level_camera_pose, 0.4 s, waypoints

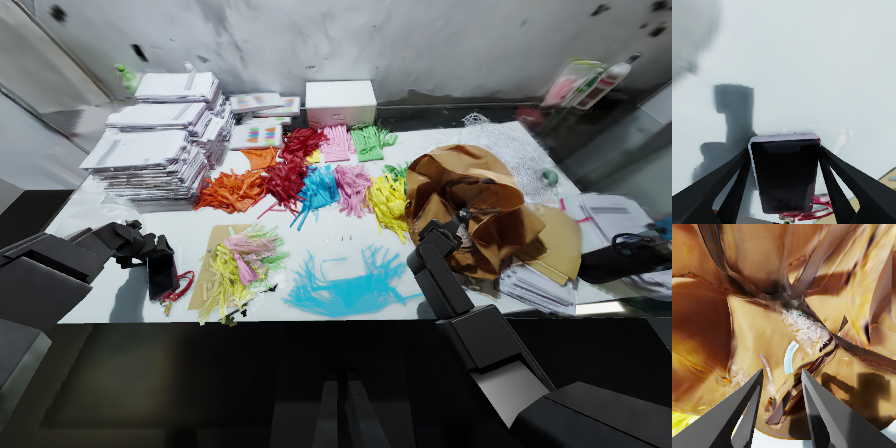R 350 553 276, 57 64 51, 67 0 -75, 43. L -619 629 221, 0 100 0, 87 0 49, 79. Base. Camera 641, 0 87 49, 100 0 0
R588638319557564551567500425043 L345657305500600500587500549079 B500500500

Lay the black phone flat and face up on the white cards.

R574635318542562566584500446077 L347648303501600497586501551038 B500500499
